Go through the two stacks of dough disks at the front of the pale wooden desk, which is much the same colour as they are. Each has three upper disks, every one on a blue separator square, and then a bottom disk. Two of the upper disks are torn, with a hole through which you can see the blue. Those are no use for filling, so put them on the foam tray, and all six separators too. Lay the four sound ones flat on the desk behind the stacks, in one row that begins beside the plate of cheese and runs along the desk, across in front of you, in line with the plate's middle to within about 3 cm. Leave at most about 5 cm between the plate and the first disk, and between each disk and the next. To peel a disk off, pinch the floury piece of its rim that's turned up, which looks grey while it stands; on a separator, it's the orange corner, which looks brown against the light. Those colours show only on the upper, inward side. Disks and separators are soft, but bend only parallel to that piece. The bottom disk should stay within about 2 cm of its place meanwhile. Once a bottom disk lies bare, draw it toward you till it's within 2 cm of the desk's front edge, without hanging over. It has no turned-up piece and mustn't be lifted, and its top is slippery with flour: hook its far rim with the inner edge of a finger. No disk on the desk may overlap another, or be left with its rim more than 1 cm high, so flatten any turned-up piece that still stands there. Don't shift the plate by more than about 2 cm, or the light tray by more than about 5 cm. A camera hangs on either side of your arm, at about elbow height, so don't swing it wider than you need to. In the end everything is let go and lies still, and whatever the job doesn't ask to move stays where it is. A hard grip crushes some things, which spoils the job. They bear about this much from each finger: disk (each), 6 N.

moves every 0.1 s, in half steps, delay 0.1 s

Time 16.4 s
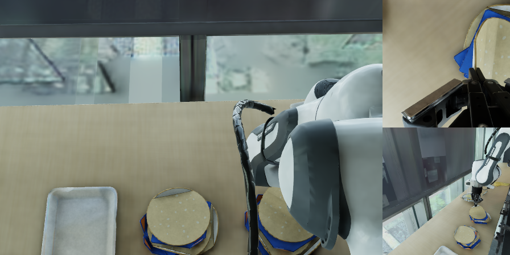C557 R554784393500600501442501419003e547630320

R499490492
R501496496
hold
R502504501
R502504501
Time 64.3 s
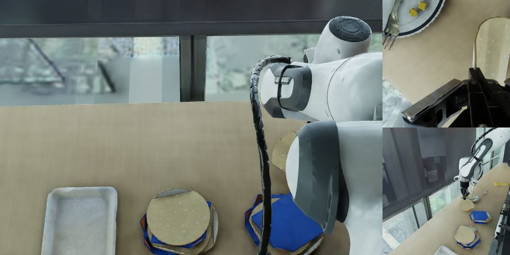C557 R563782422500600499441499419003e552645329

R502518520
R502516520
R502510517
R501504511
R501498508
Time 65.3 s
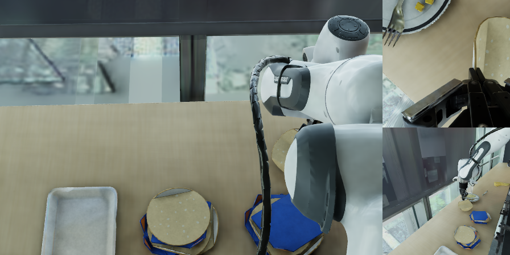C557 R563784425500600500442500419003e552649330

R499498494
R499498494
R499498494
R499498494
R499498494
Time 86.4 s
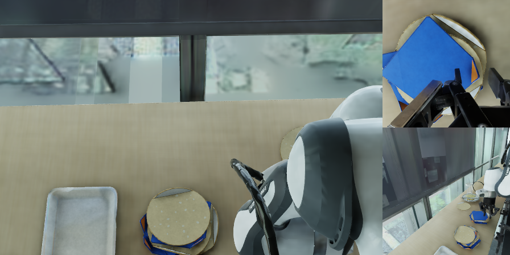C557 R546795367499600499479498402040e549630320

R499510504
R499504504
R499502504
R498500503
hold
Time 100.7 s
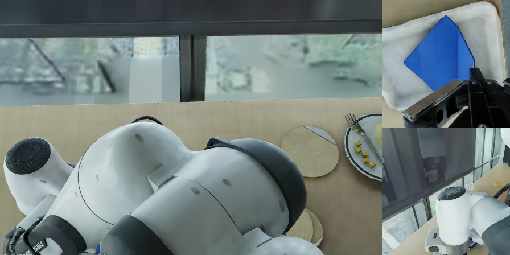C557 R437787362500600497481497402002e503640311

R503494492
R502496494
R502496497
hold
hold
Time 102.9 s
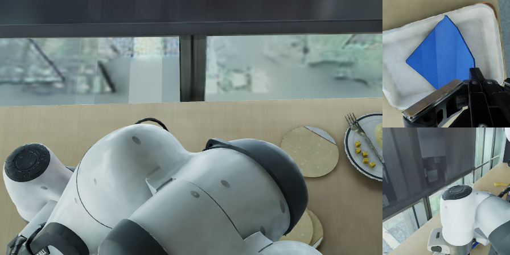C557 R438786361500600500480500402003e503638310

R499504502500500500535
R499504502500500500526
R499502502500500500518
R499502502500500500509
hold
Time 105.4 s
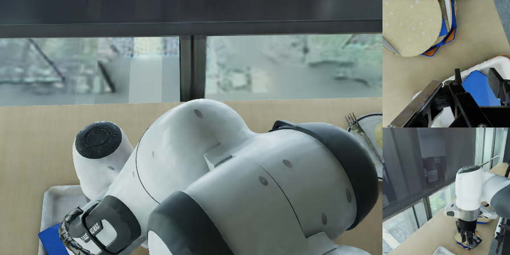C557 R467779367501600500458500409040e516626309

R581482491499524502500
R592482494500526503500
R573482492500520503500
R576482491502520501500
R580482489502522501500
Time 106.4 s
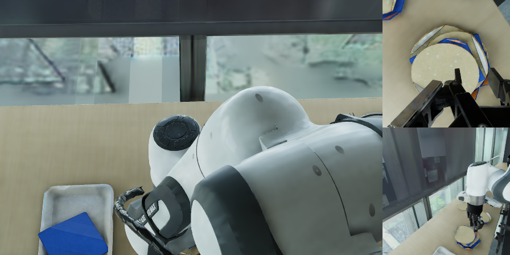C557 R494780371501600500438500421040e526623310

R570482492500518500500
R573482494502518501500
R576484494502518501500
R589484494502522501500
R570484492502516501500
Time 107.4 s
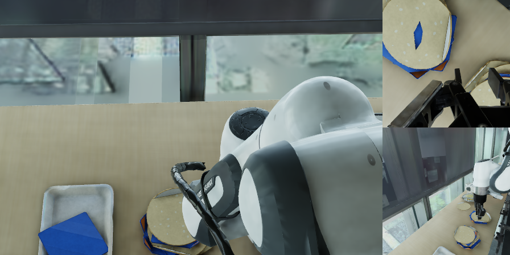C557 R523780375501600499420500439040e537621312

R549484490502510501500
R544484489502510501500
R540484488502508501500
R534484489500506503500
R530484488500506503500
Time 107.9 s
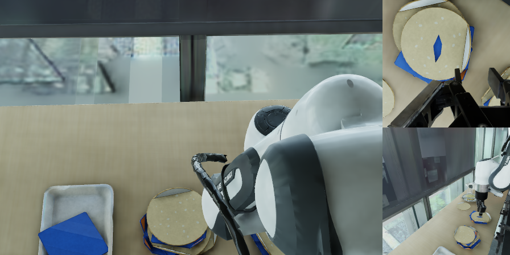C557 R532781376501600499416501445040e540621313

R526484487
R523484487502504501500
R520484488
R520484488502504501500
R516484487
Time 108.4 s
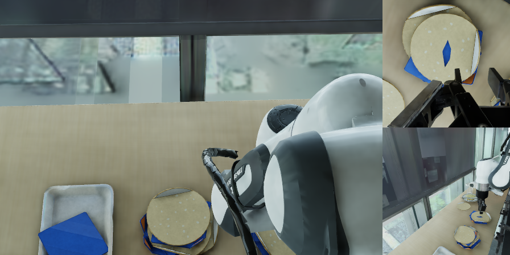C557 R536780376501600499414501448040e542621313

R513484487
R507484488
R506484487
R503484487
R503484487
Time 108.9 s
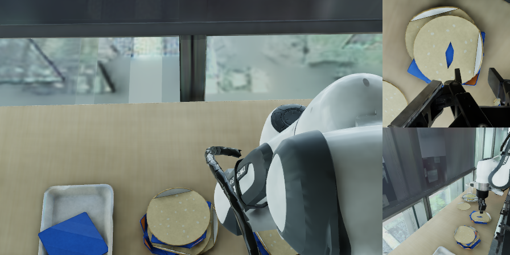C557 R537780376501600499414500449040e543621313

R503486487
R503488490
R503492492
R501496496
hold
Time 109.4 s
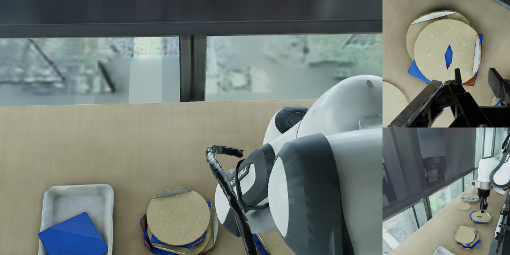C557 R538778375500600500414500449040e543620311

hold
R498504503
R499504504
R499504504
R499504504
R499504504
R499504504
R499504504
R499504504
R499504504
R499504504
R500504503
R500504503
R500504500
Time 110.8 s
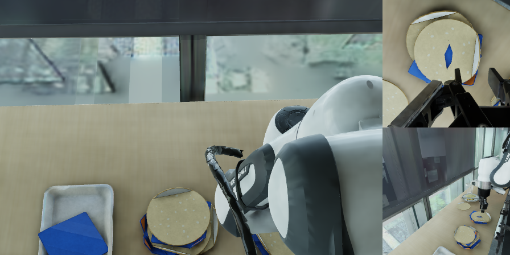C557 R538778375500600500414500449040e543619311

hold
hold
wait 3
R492526497500502500500
R487550494500506500500
R487550494
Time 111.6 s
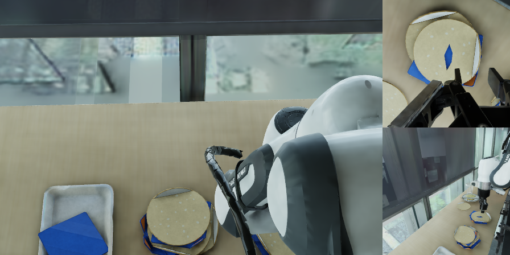C557 R537780375500600500414500449040e543620312

R485558496500508500500
R487556500500508500500
R489550501500508500500
R490546503500508500500
R493538502500508500500
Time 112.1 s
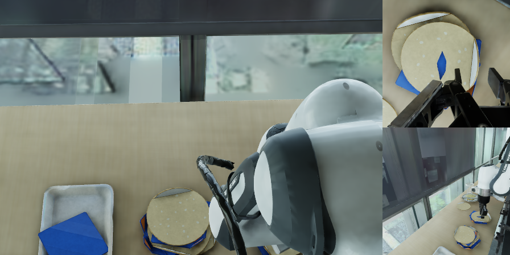C557 R535789373500600500413500450040e541627317

R495532503502506501500
R496522505
R498520503
R498518503
R496520502
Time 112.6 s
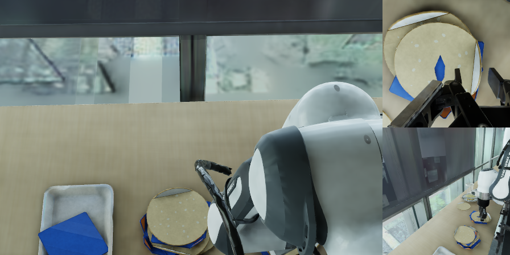C557 R535794373500600500413500451040e540631321

R496520502
R496516502
R496510502
R496504502
hold
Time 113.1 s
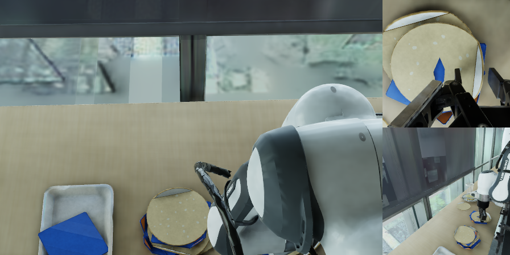C557 R535797373500600500413500451040e540633322

hold
hold
hold
hold
hold
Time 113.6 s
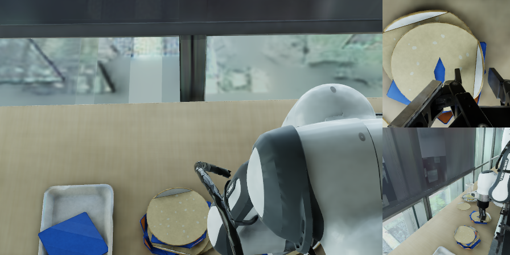C557 R535797374500600500412500453040e540633322

hold
R498500499500500500463
R498500499500500500463
R498500499500500500466
R498500499500500500475
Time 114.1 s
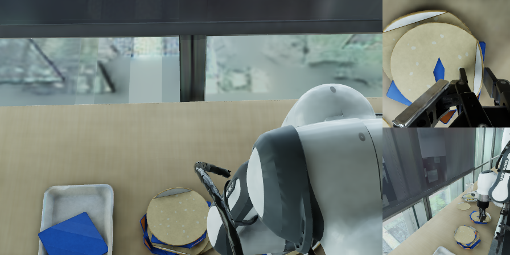C557 R535797374500600500412500453023e540633322

R501500498500500500485
R501500498500500500494
hold
hold
hold
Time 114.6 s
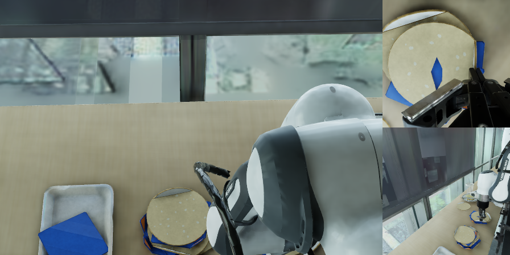C557 R535797374500600500412500453003e540633322

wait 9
R506480502
R510460503
R510460503
R507462501
R502470497
R499476492
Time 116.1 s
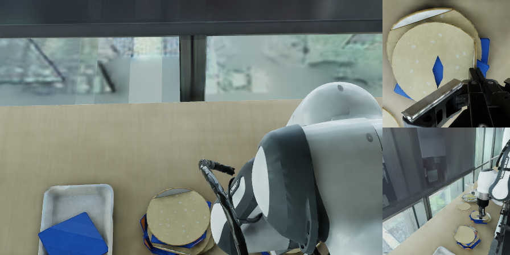C557 R536795375500600502411501454003e541632321

R499482492
R498488493
R498494496
hold
hold
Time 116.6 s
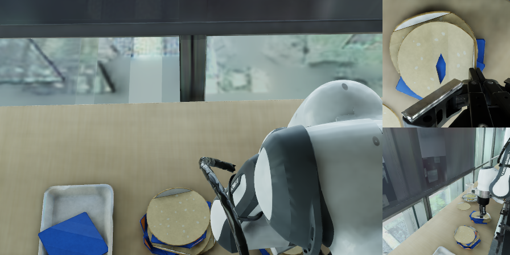C557 R536792374500600500411500454003e541629319

R500504503
R500504503
R500504503
R500504503
R500504503
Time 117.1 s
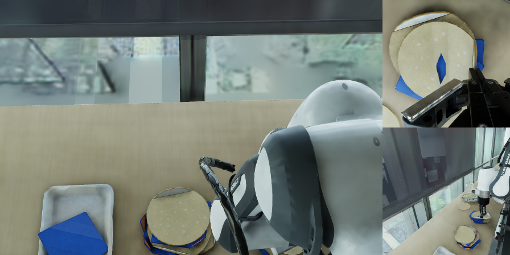C557 R536792374500600500412500453003e541629319

R500504503
R500504503
R500504503
R500504503
R500504503
R500504503
R500504503
R500504503
R500504503
R500504503
R500502503
hold
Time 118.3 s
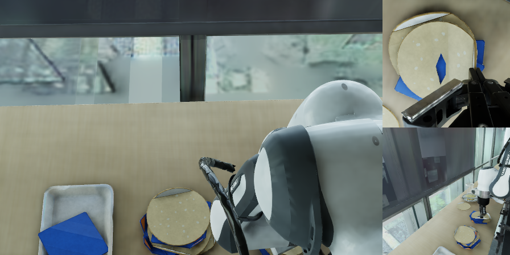C557 R536792374500600500412500453003e541629319

hold
R506480505
R511458506
R511460506
R507462501
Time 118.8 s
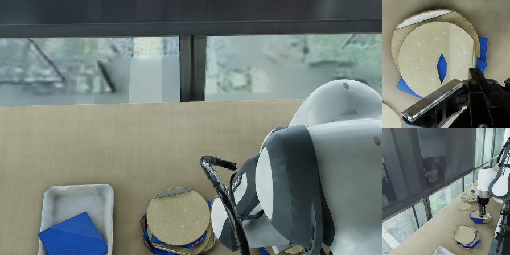C557 R537791375500600501412500453003e542629319

R502470494
R499478489
R497482488
R497484488
R497484488
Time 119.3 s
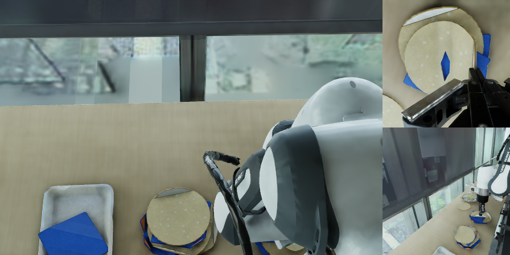C557 R538789376500600501412500453003e542627318

R499486489
R497490490
R499496494
hold
hold
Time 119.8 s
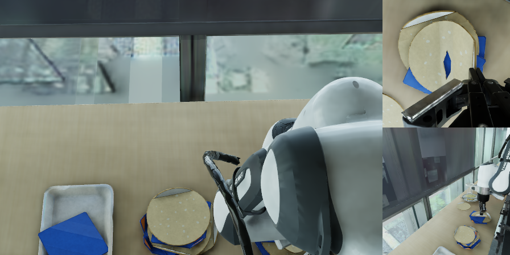C557 R537787375500600500412500453003e542625316

hold
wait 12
R506482505
R511462509
R511462506
R509464502
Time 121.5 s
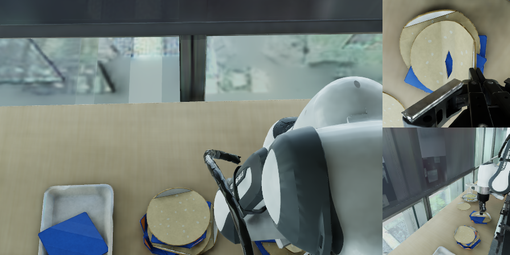C557 R538786376500600501412500453003e543625316

R505472497
R502480491
R500484490
R500484490
R500484490
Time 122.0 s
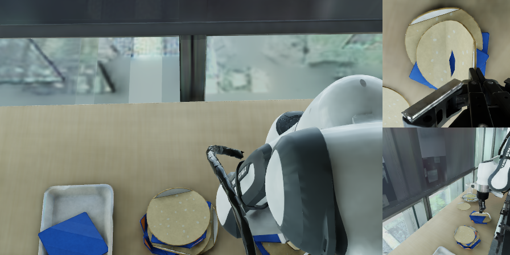C557 R539784377500600501412500453003e543624315

R500486490
R501492493
R501496493
hold
hold
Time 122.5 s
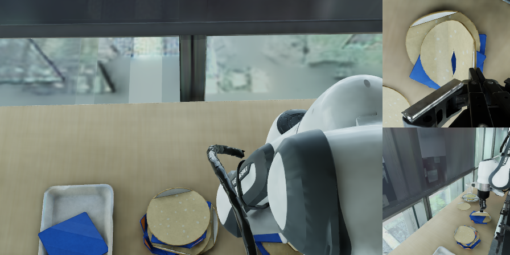C557 R539782375500600500412500453003e543622313

hold
R499502504
R499502504
R499502504
R501502506
R501502506
R501502506
R499502504
R499502504
R499502504
R499502504
R500502503
hold
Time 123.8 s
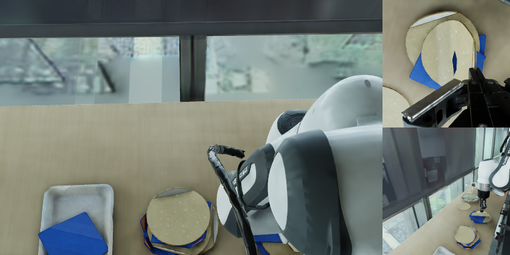C557 R539781375500600500412500453003e543622313

hold
R505484504
R511462506
R511464506
R508468499
R505476494
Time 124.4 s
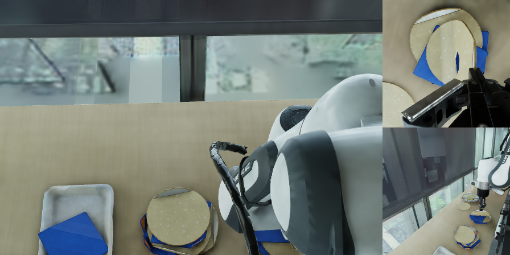C557 R540779377500600501412500453003e544621312

R500484490
R500490487
R500490487
R502490488
R502492491
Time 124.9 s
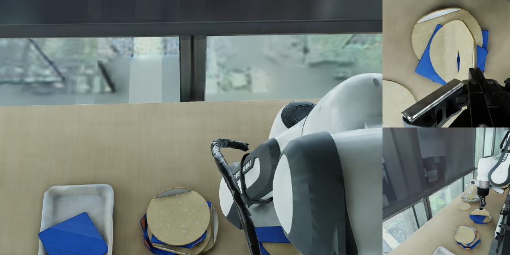C557 R540778377500600501412500453003e544620311

R501494493
R501496496
hold
hold
hold
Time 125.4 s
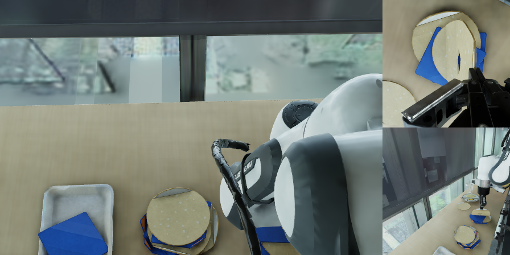C557 R540777376500600500412500453003e544618310

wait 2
R505482504
R511460506
R511462506
R506470505
R502484501
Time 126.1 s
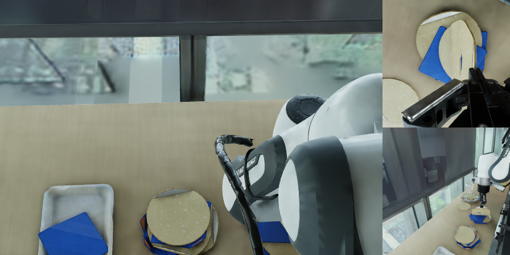C557 R541773377500600500412500453003e545617308

R500496497
hold
hold
hold
hold
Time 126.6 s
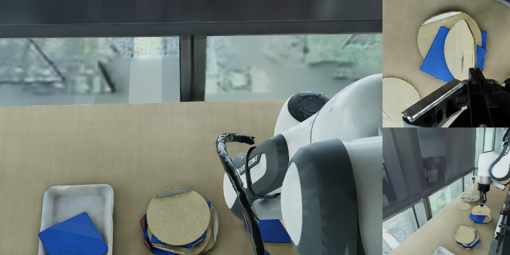C557 R541772377500600500412500453003e545616307

hold
R505478504
R509458507
R509460507
R506468505
R502482501
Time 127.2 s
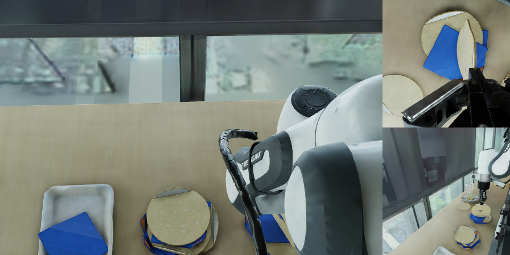C557 R543768378500600500412500453003e545614305

R500494497
R498500496
hold
hold
hold
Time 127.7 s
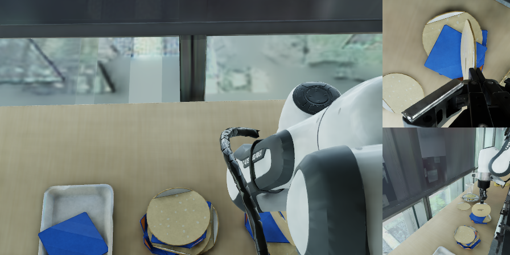C557 R543767378500600500412500453003e546613303

hold
hold
R505478504
R511458506
R511460506
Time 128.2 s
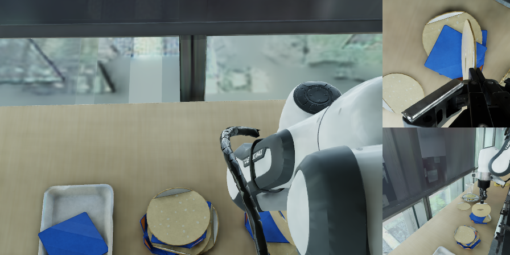C557 R543766378500600500412500453003e546613303

R508468506
R503484502
hold
R498504499
R498504499
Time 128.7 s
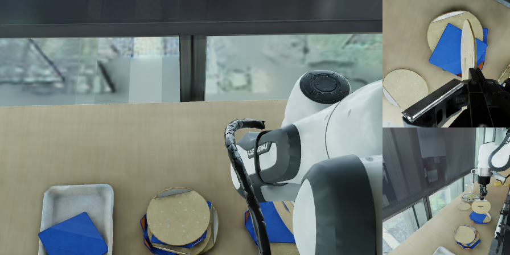C557 R544761378500600500412500453003e546610300

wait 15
R492502504
R485502503
R481502505
R477500507
R477500507
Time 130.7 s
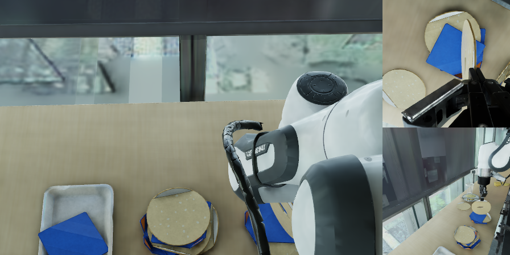C557 R543761378500600500412500452003e546610300

R475500509
R478500508
R484500508
R489500507
R494500508
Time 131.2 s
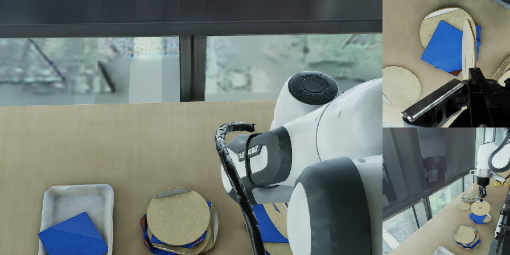C557 R540761378499600500413500451003e545610300

R494500508
R495502506
R498502503
hold
R504500501
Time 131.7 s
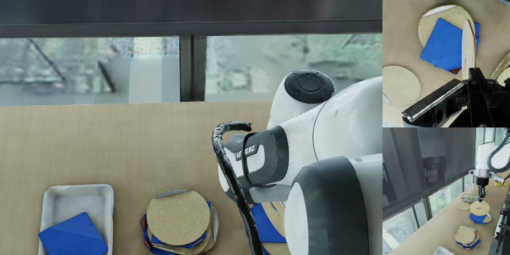C557 R538761379499600500412500453003e545611300

R504500501
R506498499
R506500499
R504500498
hold
hold
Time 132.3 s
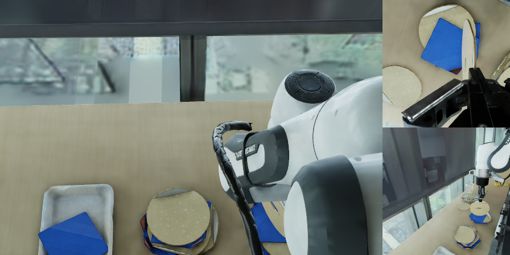C557 R539761379500600500411500454003e545611300

hold
R493500499
R486500502
R480500502
R479500504
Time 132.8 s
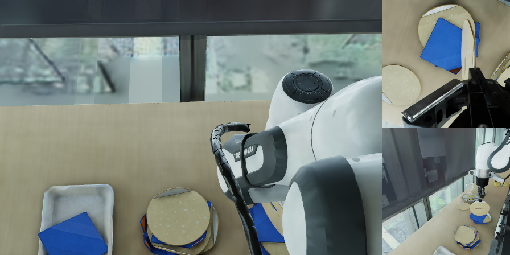C557 R538761379500600500412500453003e544611300

R479500504
R482500503
R485500503
R490500503
R496500502
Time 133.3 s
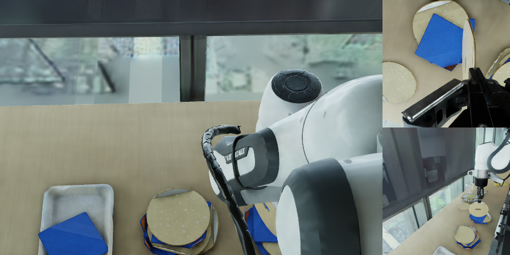C557 R534761379500600501412500453003e543611300

hold
hold
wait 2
R492500501
R486500502
R479500501
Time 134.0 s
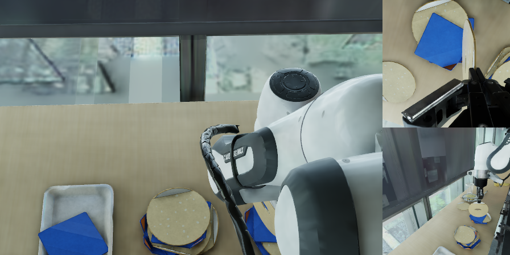C557 R534761380500600500412500453003e543611301

R476500501
R473500502
R473500502
R479500501
R484500500
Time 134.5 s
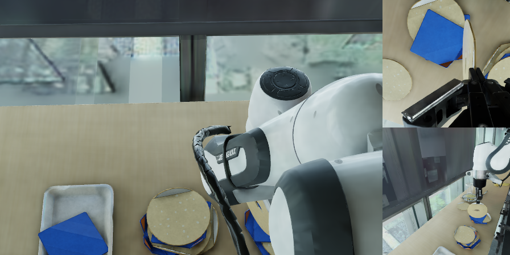C557 R530761380500600500412500453003e542612301

R490500500
R493500499
R496500499
R496500499
hold
